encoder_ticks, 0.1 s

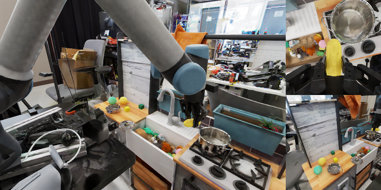R joints -214 -53 100 -142 -88 -22, 612 -245 169, 10 -2 -100, -22 -98 0, 29. Camera 108 -489 504, 63 68 -38, 73 -68 0
-391,1441,3188,431,1049,1803,29

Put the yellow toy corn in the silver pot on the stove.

-392,1500,3090,492,1037,1801,0
